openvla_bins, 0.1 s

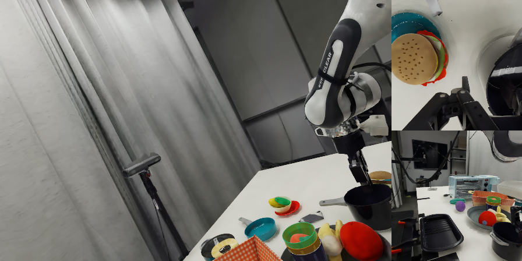R 494 158 726, 41 91 3, -54 27 -80, 44. Camera 471, -43 -90 -5

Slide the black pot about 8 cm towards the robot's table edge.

124 119 128 128 128 128 128
